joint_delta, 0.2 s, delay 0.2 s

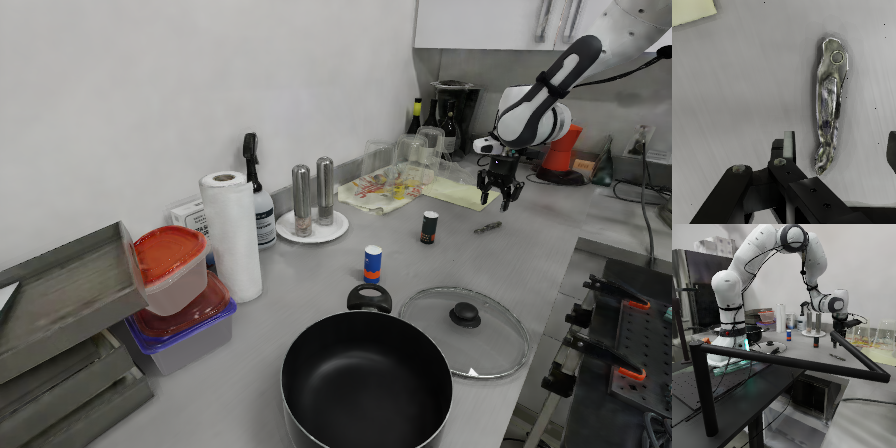R joints -50 40 12 -111 -19 151 -98, 484 -375 79, 0 -3 -100, -96 30 -1, 61. Camera 246 656 523, 56 -68 -48, -77 -64 1

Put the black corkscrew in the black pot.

R482508518513510484468501
